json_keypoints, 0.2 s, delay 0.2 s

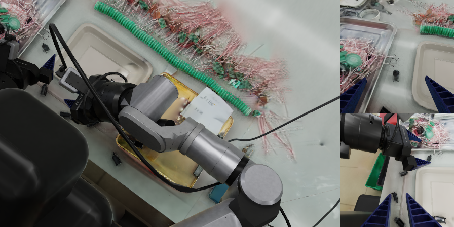R 198 129 163, -24 75 -62, 97 17 -16, 27. L 246 309 74, 81 23 -55, 27 -96 0, 103. Camera 156 -201 1197, 14 10 -98, 58 -81 0
{"right": {"points": [226.9, 39.4, 237.7, 175.5, 125.1, 167.2, 221.2, 133.3, 159.6]}, "left": {"points": [149.1, 281.4, 139.9, 262.6, 249.5, 74.2, 228.9, 368.3, 74.4]}}

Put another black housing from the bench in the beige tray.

{"right": {"points": [170.3, 21.9, 220.8, 113.0, 122.1, 180.7, 157.2, 133.1, 172.0]}, "left": {"points": [149.1, 281.7, 139.9, 262.5, 249.6, 74.2, 228.9, 368.4, 74.2]}}
